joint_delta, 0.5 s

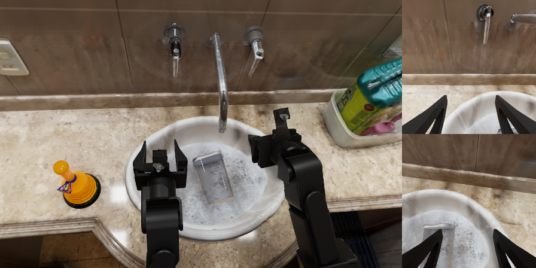R joints -45 7 19 -82 -16 -7 72, 749 -131 172, 77 15 -62, 20 -98 1, 65. L joints 30 5 -11 98 -8 12 -48, 703 125 217, 99 3 -15, 3 -100 0, 62. Torso joints 100. Base. Camera 429 109 794, 46 -12 -88, -6 -99 10

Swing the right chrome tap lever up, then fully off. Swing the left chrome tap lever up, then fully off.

R360473490658494531361486 L685511473234549548628489 B500500500
